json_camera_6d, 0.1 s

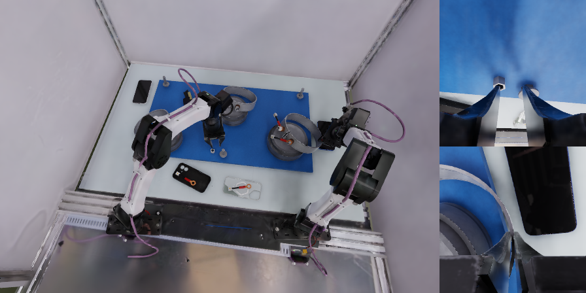R 429 -31 1006, -1 -14 99, 88 47 8, 5. L -18 -15 1010, 6 40 91, 99 -14 0, 28. Camera 937, -1 -47 -88
{"right": {"position": [0.429, -0.031, 1.006], "rotation": [0.475, -0.873, -0.115, 0.880, 0.469, 0.076], "gripper": 0.005}, "left": {"position": [-0.018, -0.015, 1.010], "rotation": [-0.123, -0.906, 0.405, 0.991, -0.136, -0.005], "gripper": 0.028}}

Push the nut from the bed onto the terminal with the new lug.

{"right": {"position": [0.429, -0.031, 1.006], "rotation": [0.474, -0.873, -0.115, 0.881, 0.468, 0.077], "gripper": 0.000}, "left": {"position": [-0.030, -0.003, 1.001], "rotation": [-0.155, -0.876, 0.457, 0.988, -0.149, 0.050], "gripper": 0.028}}
